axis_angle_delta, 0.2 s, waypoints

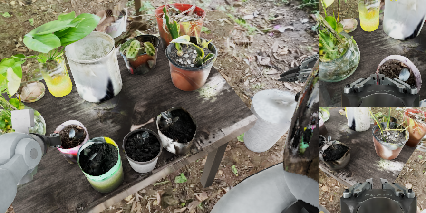R 394 -345 253, 52 42 -74, 63 -77 0, 18. L 537 338 113, 60 -15 -79, -23 -97 1, 4. Camera 5 201 863, 56 -22 -80, -37 -93 0

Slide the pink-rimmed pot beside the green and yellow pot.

right position: 0.0 0.0 0.0; rotation: 0.75 -0.61 0.26 0.1
left position: -1.9 2.8 0.1; rotation: 0.02 0.00 1.00 4.4; gripper: 0.0
